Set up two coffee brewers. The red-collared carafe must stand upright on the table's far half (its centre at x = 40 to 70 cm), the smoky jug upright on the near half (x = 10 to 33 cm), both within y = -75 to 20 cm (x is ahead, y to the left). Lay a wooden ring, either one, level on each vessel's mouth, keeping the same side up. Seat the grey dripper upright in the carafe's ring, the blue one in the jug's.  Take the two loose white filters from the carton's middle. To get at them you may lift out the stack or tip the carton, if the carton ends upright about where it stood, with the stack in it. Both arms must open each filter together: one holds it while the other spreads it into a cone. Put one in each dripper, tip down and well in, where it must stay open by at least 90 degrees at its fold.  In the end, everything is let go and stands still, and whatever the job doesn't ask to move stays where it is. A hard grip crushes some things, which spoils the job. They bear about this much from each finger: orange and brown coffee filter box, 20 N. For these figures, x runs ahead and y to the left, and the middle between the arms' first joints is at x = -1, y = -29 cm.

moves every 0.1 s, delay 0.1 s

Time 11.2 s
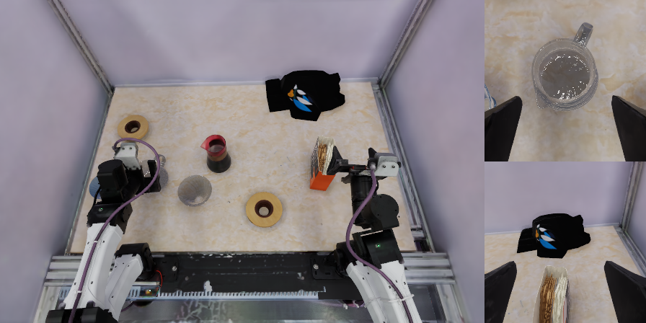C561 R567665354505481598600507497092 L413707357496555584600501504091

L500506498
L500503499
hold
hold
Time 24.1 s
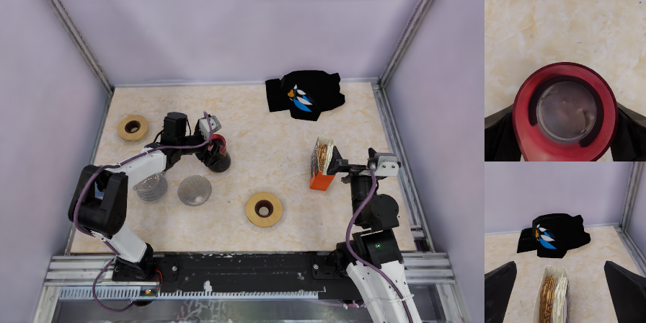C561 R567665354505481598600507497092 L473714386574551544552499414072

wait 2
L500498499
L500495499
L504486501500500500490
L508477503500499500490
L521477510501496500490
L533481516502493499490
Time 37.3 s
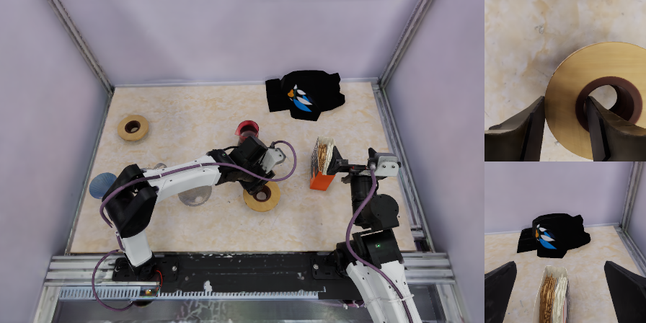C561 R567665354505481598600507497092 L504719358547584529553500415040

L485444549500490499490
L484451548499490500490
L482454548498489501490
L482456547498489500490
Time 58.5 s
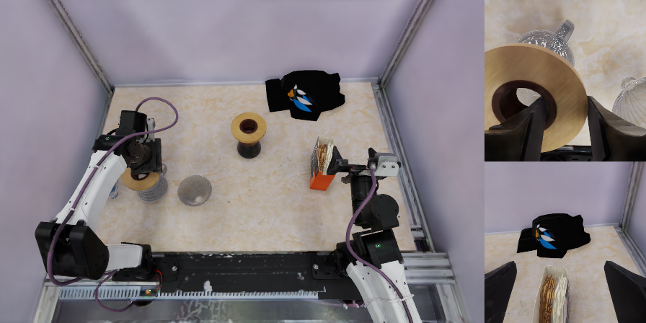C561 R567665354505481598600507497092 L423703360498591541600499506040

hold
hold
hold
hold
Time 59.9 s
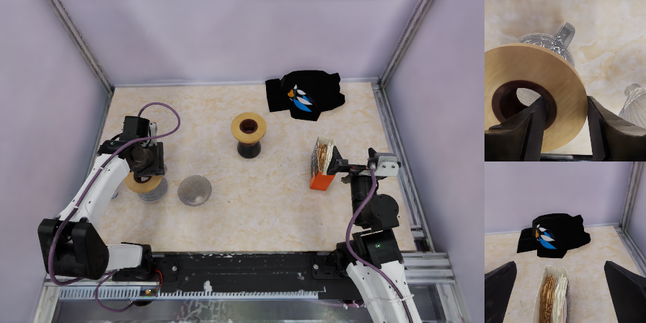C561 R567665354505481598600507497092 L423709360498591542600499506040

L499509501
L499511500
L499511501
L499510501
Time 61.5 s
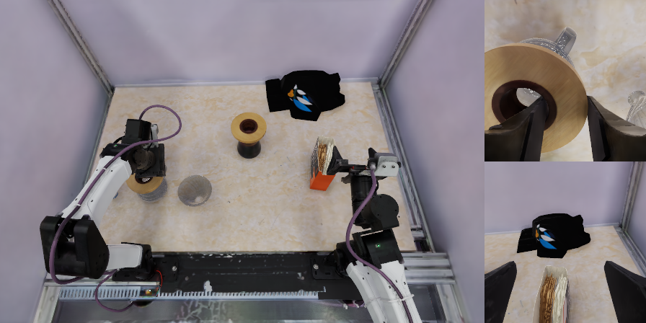C561 R567665354505481598600507497092 L422712361497590543600500506040

L501503498
L501503498
L501502498499500500517
L501502498499500499517
L501502498499500499516
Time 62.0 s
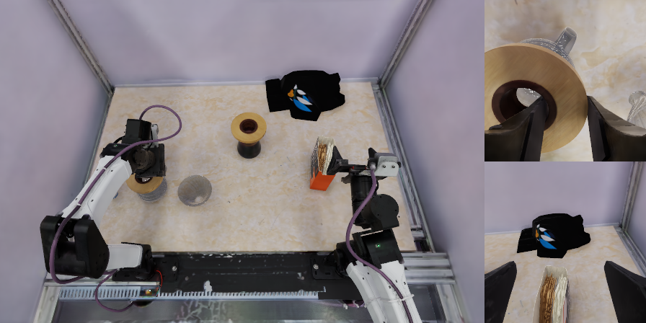C561 R567665354505481598600507497092 L422713361497591542600500506047

L501498499
L500493501
L500493502
L500493502
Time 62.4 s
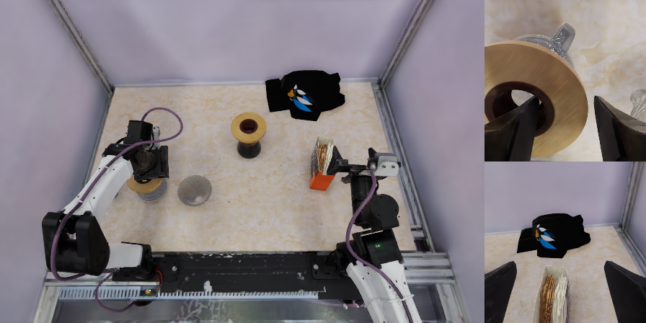C561 R567665354505481598600507497092 L423714360498592540600500506055

L499493501
L499494501
L500482498
L500471495
L499462492500501501500
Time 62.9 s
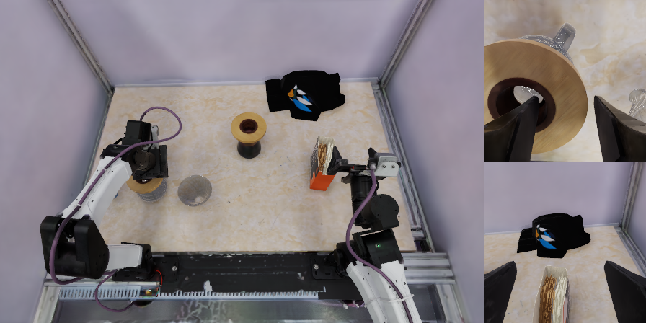C561 R567665354505481598600507497092 L423712360498591542600499506055

L498457491500503502500
L491467486499508504500
L484478482498512506500
L476489479497518509500
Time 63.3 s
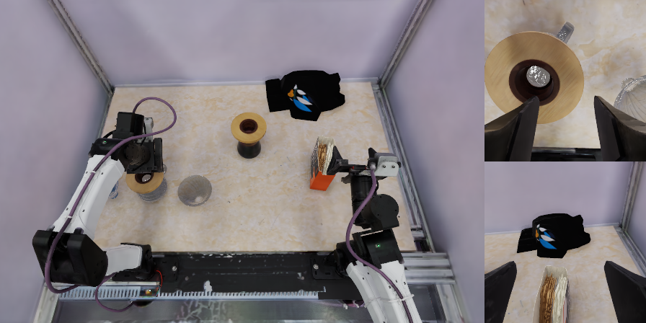C561 R567665354505481598600507497092 L422700359498589545600500503055

L472494480498523511500
L471498482499528512500
L471503482499531513500
L471510480498532513500
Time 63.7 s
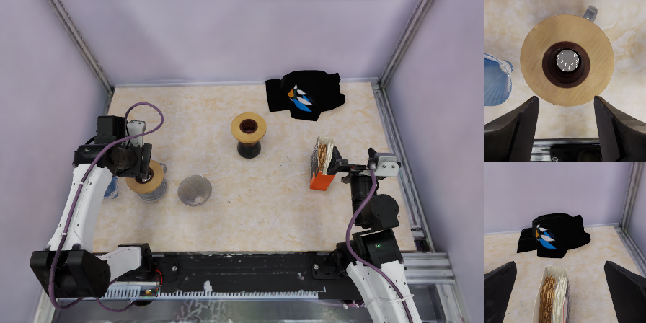C561 R567665354505481598600507497092 L412696354497588547599510488055

L472513480497533513500
L472515482498534512500
L473516483498534512500
L475520484499535512500
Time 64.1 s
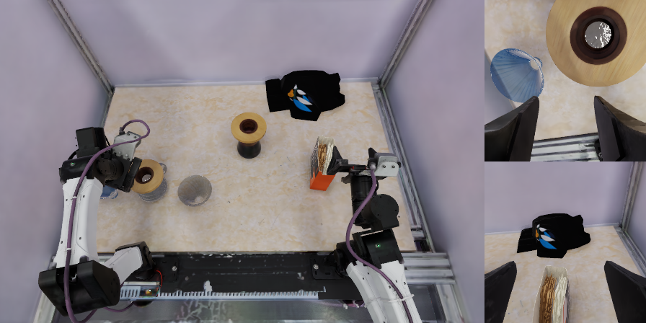C561 R567665354505481598600507497092 L401698348497587548591522465055

L476521486499536512500
L479521488500535510500
L481519493501532509500
L487517496501529507500
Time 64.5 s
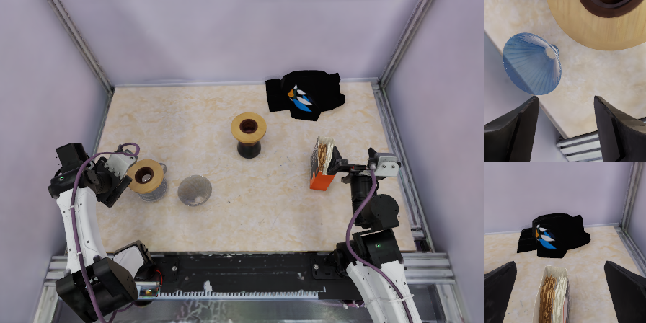C561 R567665354505481598600507497092 L391703342499588548576531444055

L495513500501523505500
L497510501502519503500
L497510501502516502500
L496511499501514502500
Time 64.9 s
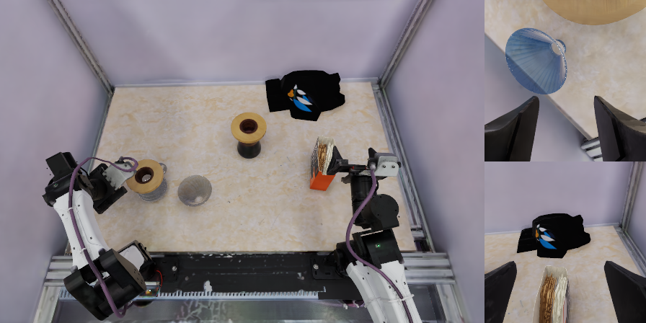C561 R567665354505481598600507497092 L387705340502588548563537431055

L497512499501513501500
L499512500500513501500
L499512500500511500500
L499512500500511500500
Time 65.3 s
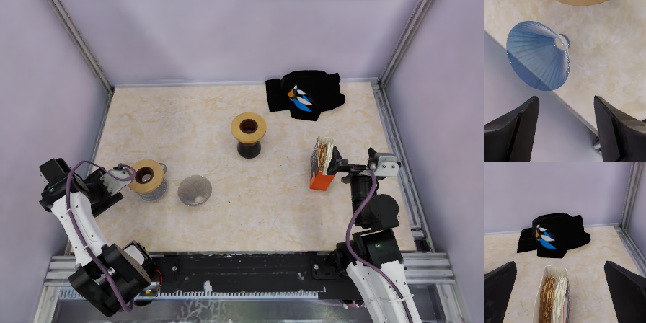C561 R567665354505481598600507497092 L384706339502587549555540426055

L501512500500509498500
L503511500499507497500
L506510502499506496500
L507510502499504496500
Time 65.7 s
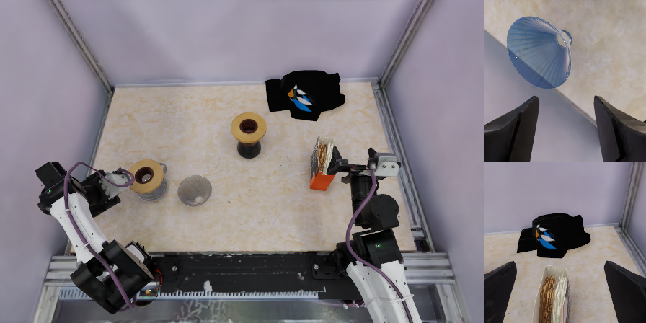C561 R567665354505481598600507497092 L382707339502587549549542424055

L507509501499503496500
L507509501499503496500
L506508501499502496500
L504506501499502497500
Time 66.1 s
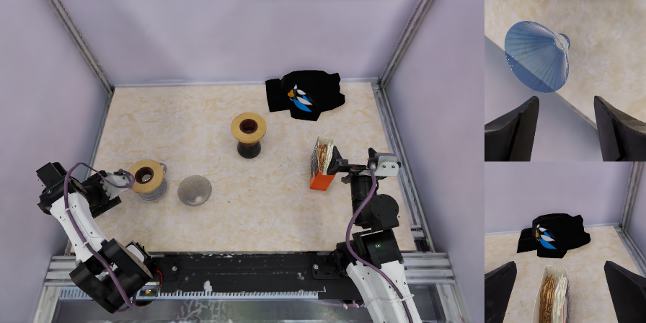C561 R567665354505481598600507497092 L383708339505587549548541423055

L503503500
hold
hold
hold
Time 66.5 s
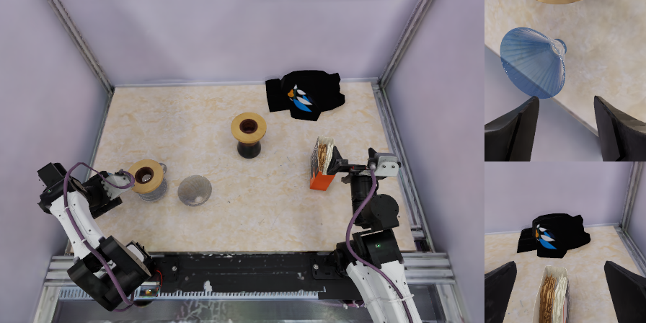C561 R567665354505481598600507497092 L384710339507587549548540422055

hold
L498509505500500500487
L497516509500500500487
L496517510500499500490
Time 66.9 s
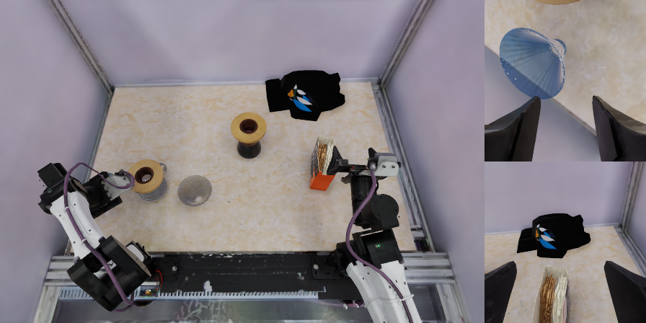C561 R567665354505481598600507497092 L384711339507587548548539422048

L497516512
L496512513
L496512512
L496508508
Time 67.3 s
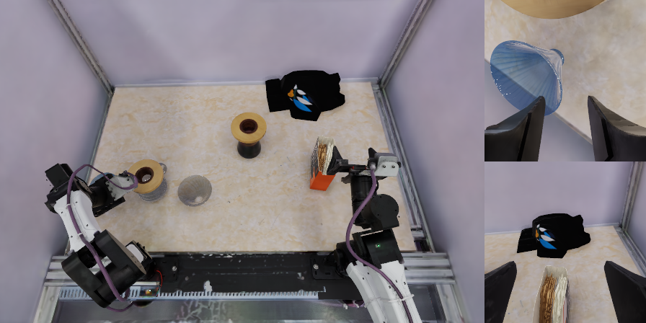C561 R567665354505481598600507497092 L384716342509587548547539421043

L495507507500497502500
L495506506500497502500
L496508506499497502500
L496509505499497501500
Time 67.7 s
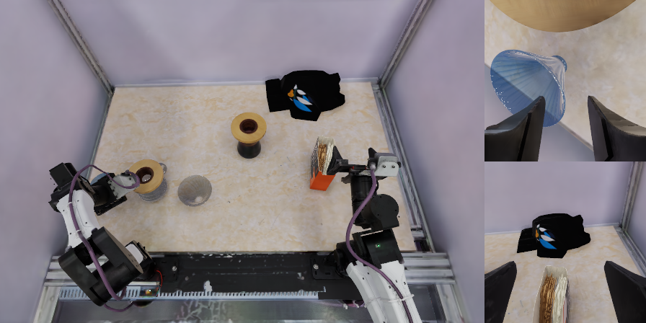C561 R567665354505481598600507497092 L384719344509587549547540421043

L495509505499497502500
L495507504499497502500
L495505503499497502500
L495502502499497502500
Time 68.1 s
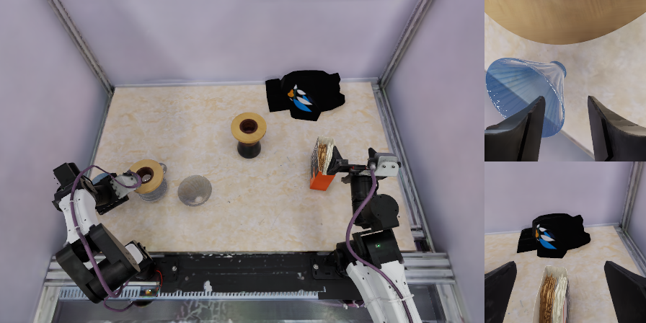C561 R567665354505481598600507497092 L385721345510586549547540421043

L495501500499497502500
L495502499498497502500
L496502499498497502500
L496501499498497501500
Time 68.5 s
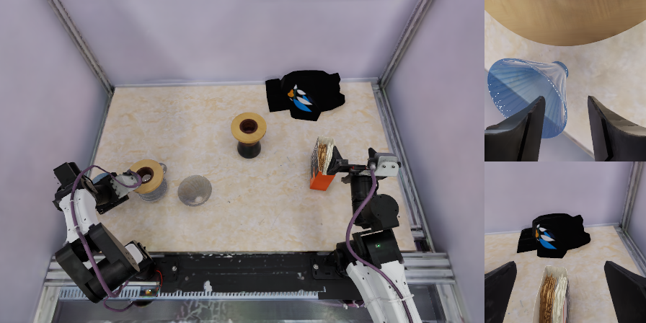C561 R567665354505481598600507497092 L384721346509586550547540421043

L498501499
L498500499
hold
hold
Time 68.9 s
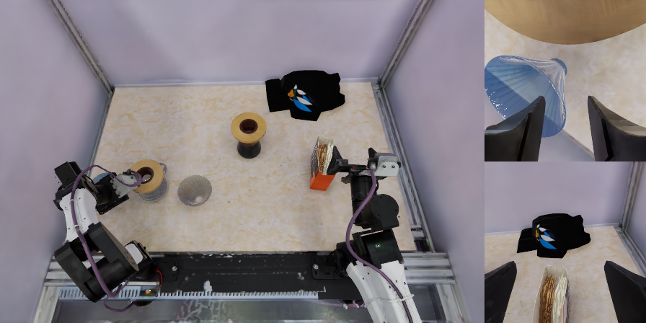C561 R567665354505481598600507497092 L384722345507587548549539422043

hold
L500499501501501500460
L500499501501501500460
L500499501501501500472
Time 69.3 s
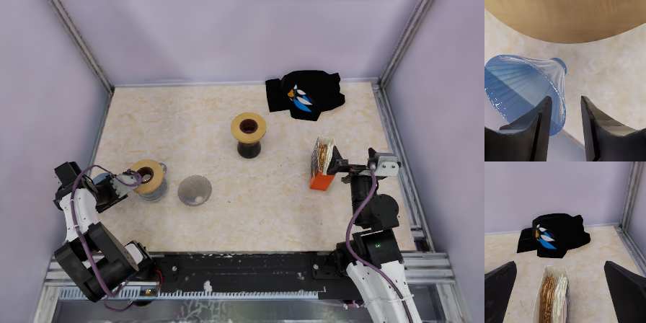C561 R567665354505481598600507497092 L383722345507587548549539422017

hold
hold
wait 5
L501494501
L501489501
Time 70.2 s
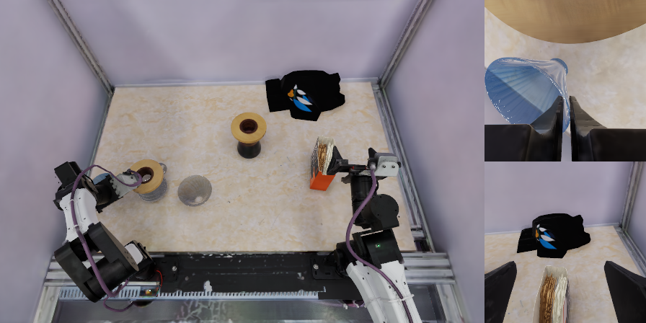C561 R567665354505481598600507497092 L383722346507587548548540422006

L503473501
L504457503501499500496
L508437505
L512424506503497502496
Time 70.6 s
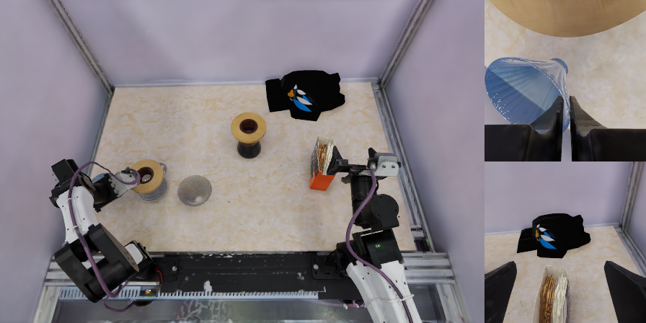C561 R567665354505481598600507497092 L384716345508588547548538421006

L520425503501495501496
L525432498499493500496
L531450495497490499496
L534464495496488499496
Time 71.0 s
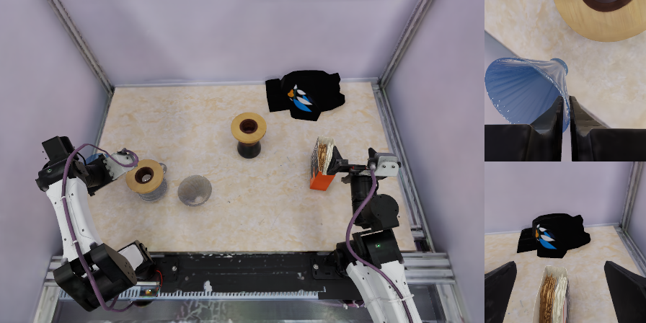C561 R567665354505481598600507497092 L391694350508586551546542422006

L526477495497487500496
L526485497498485501496
L526489501500482502496
L529489504502483503496
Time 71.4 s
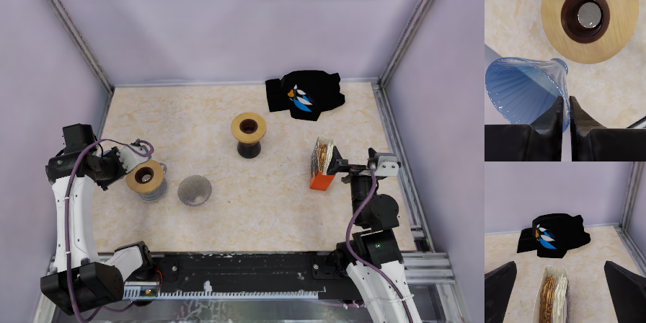C561 R567665354505481598600507497092 L403690349508589546549536421006

L518488505504484503496
L510489507506483503496
L507490509506483503496
L510491511507486503496
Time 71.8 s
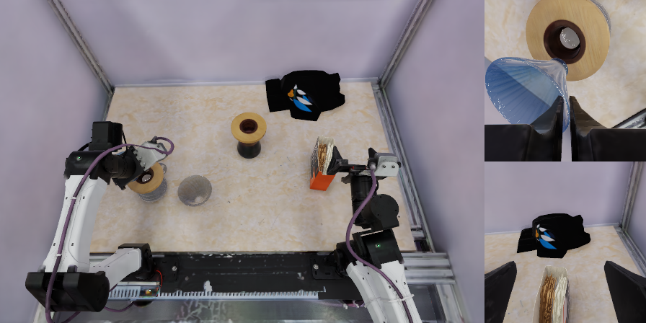C561 R567665354505481598600507497092 L413690348505590543554534423006

L511491512507488502496
L507491513507488502496
L504491513507489502496
L503491514507490502496
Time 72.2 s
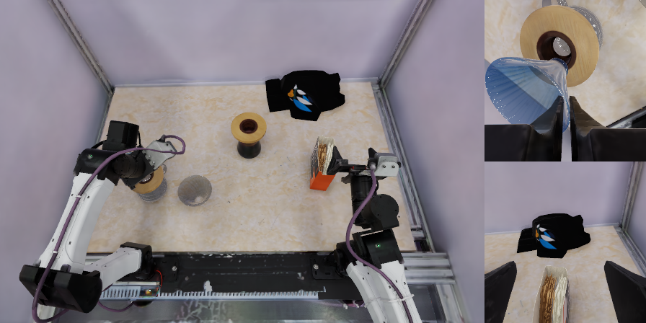C561 R567665354505481598600507497092 L418691348503590543558533426006

L503490514508491502496
L503489514508492502496
L504489514508493502496
L502489514508493502496
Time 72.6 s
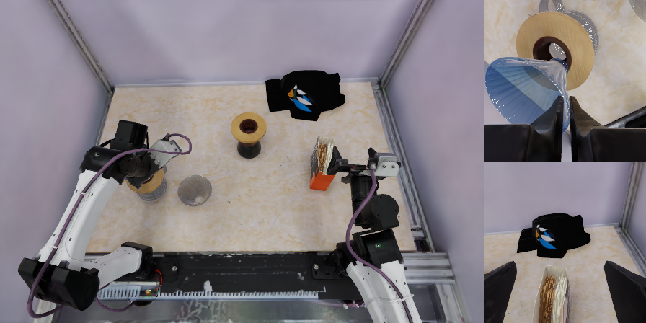C561 R567665354505481598600507497092 L421692349501591542560533427006

L499488514508494502496
L497487514508494502496
L496487513508495502496
L496487513508495502496
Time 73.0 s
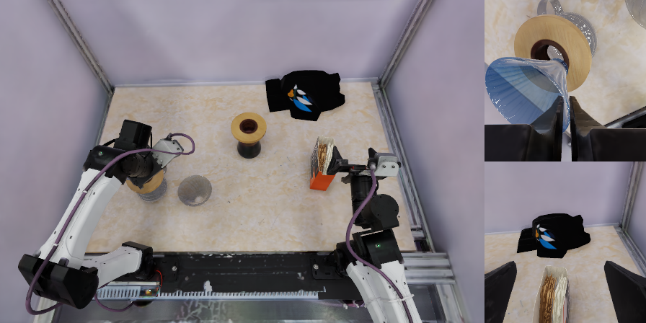C561 R567665354505481598600507497092 L422692349500591542561533428006

L497486513509495502496
L497487512508496502496
L499490509506497501496
L499495505503498501496
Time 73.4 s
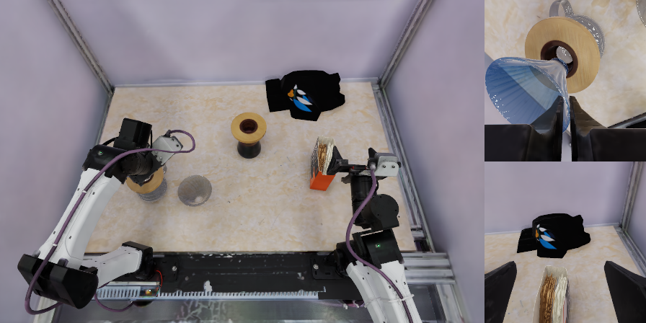C561 R567665354505481598600507497092 L421690351497588547563538432006

L499498502
hold
hold
hold
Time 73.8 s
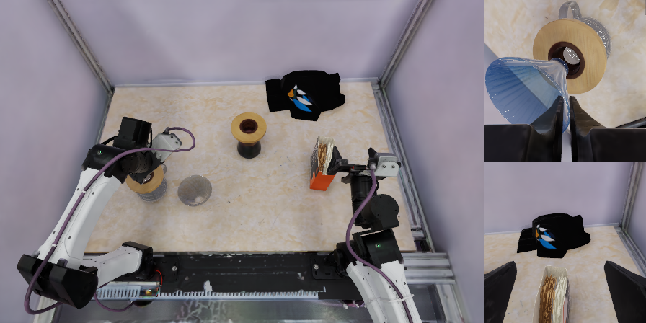C561 R567665354505481598600507497092 L421689353496587549564540434006

hold
L501511500498501499496
L502519501497501498496
L502520501497501498496
L502526499496501499496
L501527497496501499496
L500527497497501499496
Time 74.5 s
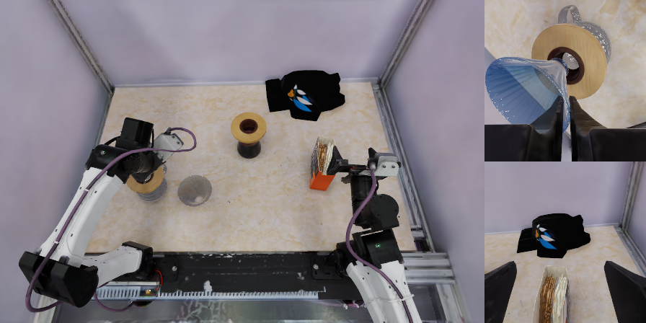C561 R567665354505481598600507497092 L421691354496587549564540434006

L500522496497501499496
L500519497
L500517497
L500518496
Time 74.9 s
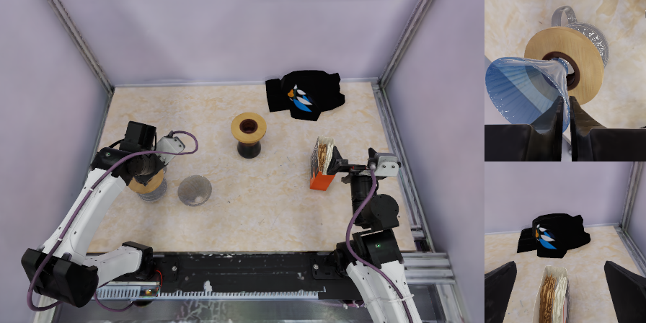C561 R567665354505481598600507497092 L421695354496588548564539434006

L500519495
L500518495
L500516495
L499515494
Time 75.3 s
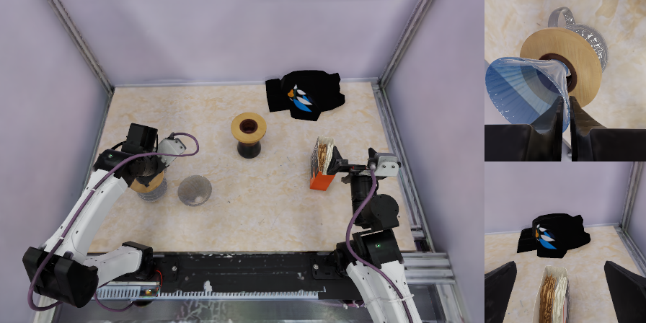C561 R567665354505481598600507497092 L421698355496587549564540434006

L499515493497501499496
L499514492496501499496
L499514491496501499496
L499514491495501499496
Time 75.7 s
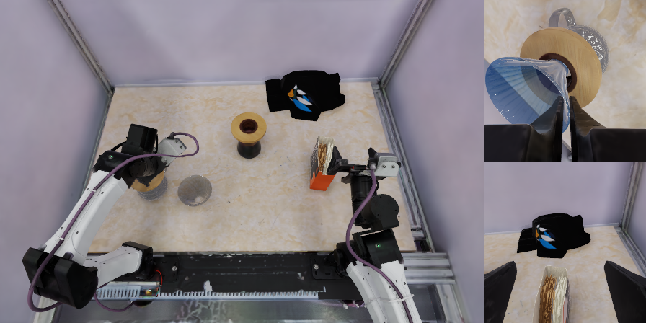C561 R567665354505481598600507497092 L421698355496586550564541435006

L499514491495501499496
L500513491494501500496
L500513491493501500496
L501510491494501500496
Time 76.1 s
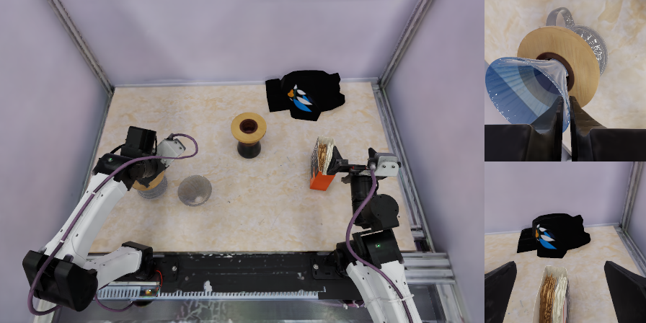C561 R567665354505481598600507497092 L421700354497587550564540434006

L500500497
L500500497
L500500497
L500499498
L500499498
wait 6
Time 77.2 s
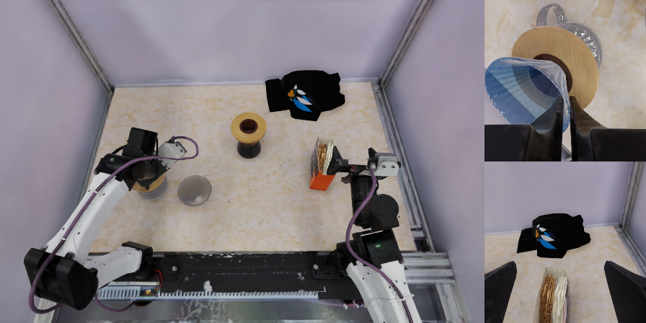C561 R567665354505481598600507497092 L421701354497588548564539433006

hold
hold
hold
hold
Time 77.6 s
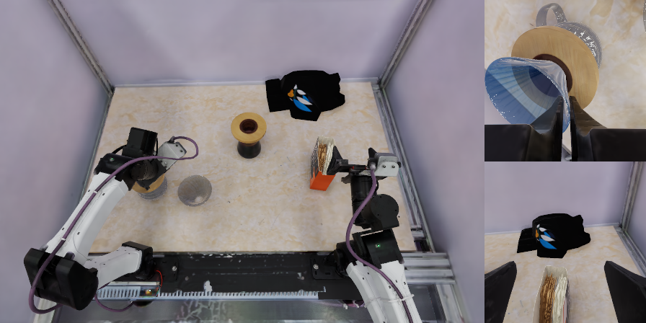C561 R567665354505481598600507497092 L421701353497588547564538433006

hold
L501500501500500500540
L501500501500500500540
L500499502501500500535
L500495509505499500505
L500493511506499500500
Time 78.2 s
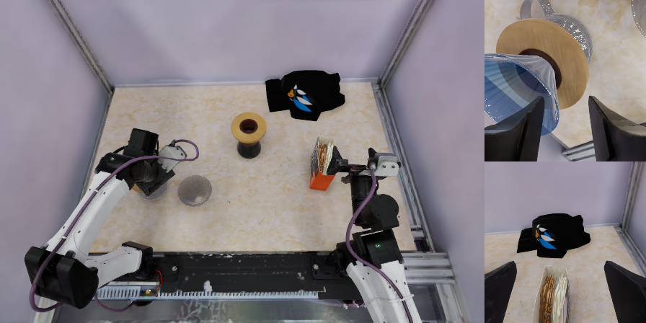C561 R567665354505481598600507497092 L421703350498591541563533430045

L500493511506499500500
L500494510506499500500
L500494508505499500500
L499495506504499500500
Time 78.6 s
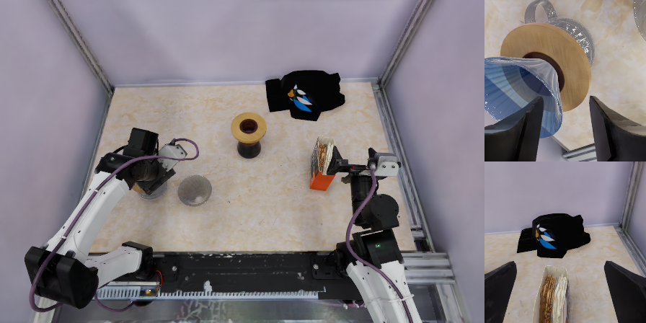C561 R567665354505481598600507497092 L422702352498590544563535431046

L499496503
L499489497
L499482491
L501472484
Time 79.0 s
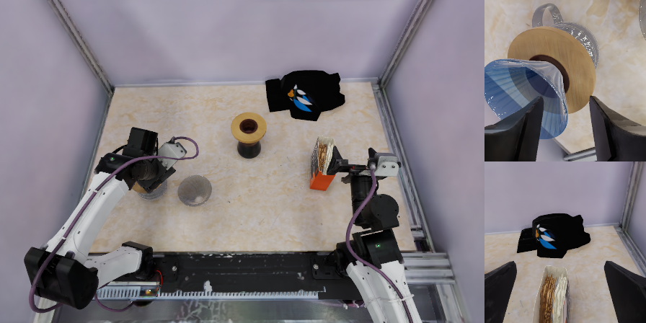C561 R567665354505481598600507497092 L422701353498588547564537433046

L501468478
L508476472497502502500
L513486469496504503500
L522504468496506504500
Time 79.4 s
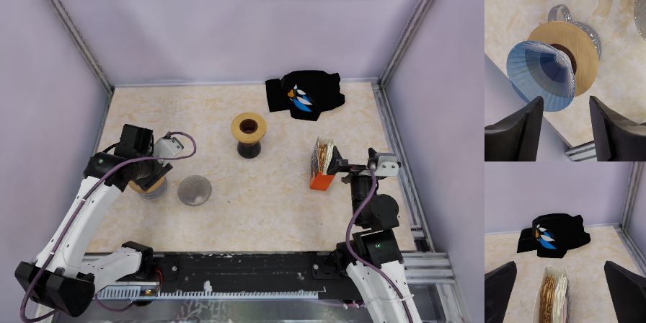C561 R567665354505481598600507497092 L424690350500586552564540434046

L527515470497506505500
L527520475499505505500
L526529476499504506500
L526530479500502507500
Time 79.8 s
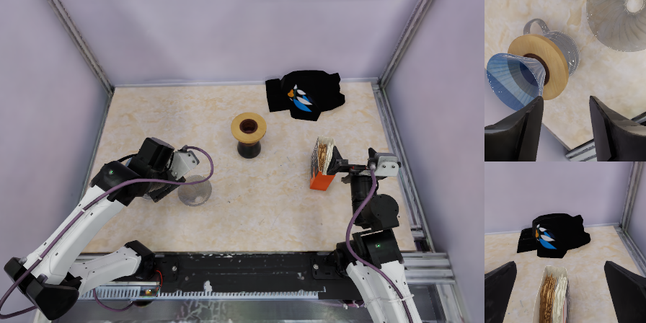C561 R567665354505481598600507497092 L434691343504585552555541428046

L527528482502502506500
L529527484503502505500
L528529485504502506500
L526528486504502506500
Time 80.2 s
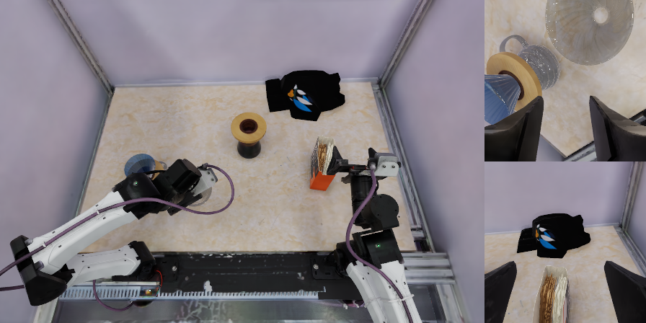C561 R567665354505481598600507497092 L445698336506585553548544424046

L517522491503501505500
L513518494503500504500
L510516495503500504500
L510517493503501506500
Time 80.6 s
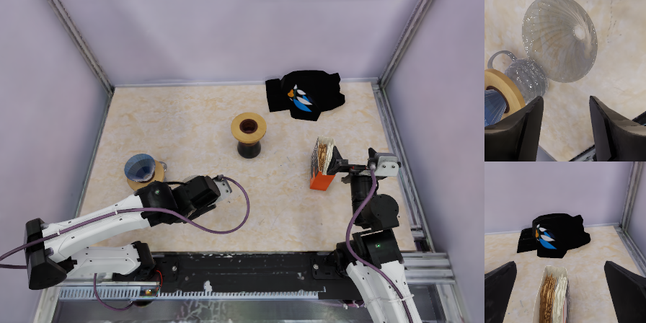C561 R567665354505481598600507497092 L454702334507583555545547424046

L508518492502502506500
L504517494502501506500
L501515495502501506500
L500514496502501506500
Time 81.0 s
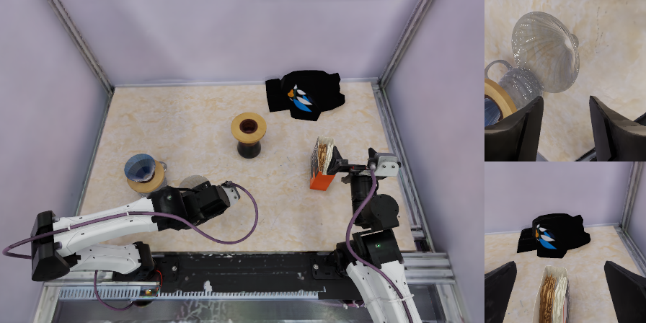C561 R567665354505481598600507497092 L459705332508582557543549424046

L499514495501501507500
L499514495501501507500
L498513495501501507500
L496511497501501506500
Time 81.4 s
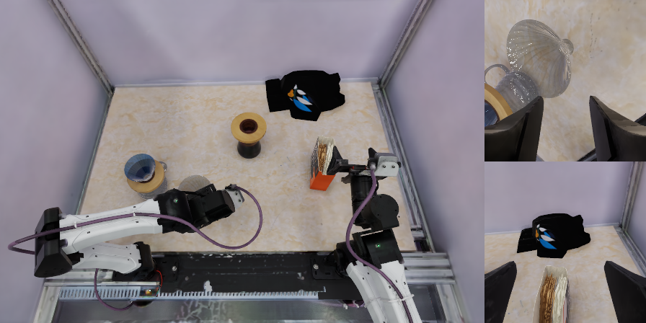C561 R567665354505481598600507497092 L461706331508581557542550424046

L493510498501500506500
L492509499501500506500
L491509498501500507500
L491509498501501507500
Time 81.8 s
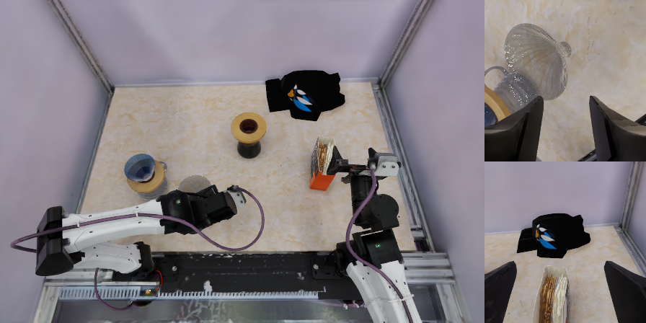C561 R567665354505481598600507497092 L462707331509581558542550424046

L491508498500501506500
L493505499500500504500
L495502500
L497500500
